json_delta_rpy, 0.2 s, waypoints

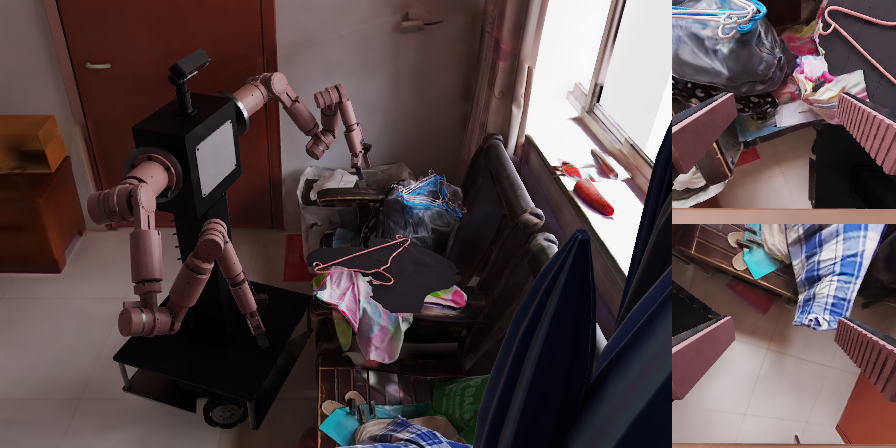R 388 -448 483, 30 -2 -95, 62 -75 21, 81. L 394 444 495, 31 1 -95, -1 -100 -1, 81. Camera 939 -1419 1594, -28 78 -56, 94 34 0

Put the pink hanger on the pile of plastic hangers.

{"left": {"position": {"x": 4.0, "y": -41.0, "z": -10.0}, "rotation": {"roll": 0.5, "pitch": -2.0, "yaw": 6.2}, "grip": 0.87}}
